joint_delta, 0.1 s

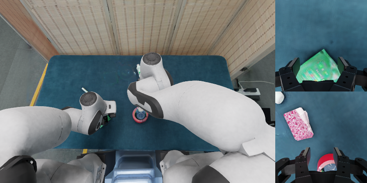R joints 15 -6 5 -150 1 143 13, 405 -104 154, 0 0 -100, -63 -77 0, 42. L joints -15 -5 -4 -173 -3 167 25, 287 156 53, -1 0 -100, -100 -7 1, 66. Camera 104 -49 903, 37 0 -93, -4 -100 -2

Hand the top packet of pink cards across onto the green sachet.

R511661503584472577371501 L505488497489502504504501
